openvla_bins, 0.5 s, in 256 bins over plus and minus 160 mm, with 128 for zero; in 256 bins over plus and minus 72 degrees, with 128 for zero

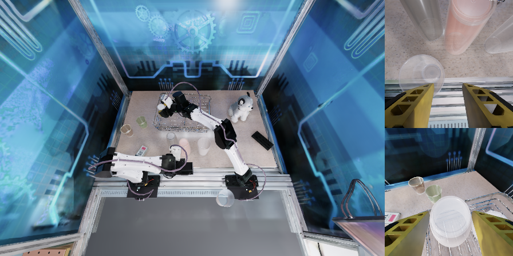R -199 -130 950, -86 -6 51, 34 -82 47, 61. L -87 201 847, 5 3 100, 100 -2 -5, 43. Camera 953, 0 -51 -86

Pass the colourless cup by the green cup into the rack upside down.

128 127 128 128 128 128 57 127 127 128 128 128 128 115
